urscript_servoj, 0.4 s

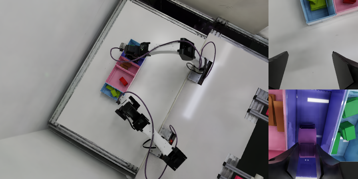R joints 22 127 103 -44 7 16, 457 -133 69, 39 2 -92, 8 -100 1, 32. L joints -17 78 54 -26 -1 0, 329 207 142, 61 -17 -78, -28 -96 -1, 88. Camera 276 203 1336, 6 -10 -99, -88 -48 0
servoj([0.3823, 2.2139, 1.7941, -0.7625, 0.1245, 0.2744]) # right
rq_move(164) # right
servoj([-0.2997, 1.3666, 0.9390, -0.4564, -0.0203, -0.0067]) # left
rq_move(0) # left

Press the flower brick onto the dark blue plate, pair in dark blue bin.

servoj([0.3728, 2.2277, 1.7734, -0.7456, 0.1166, 0.2677]) # right
rq_move(121) # right
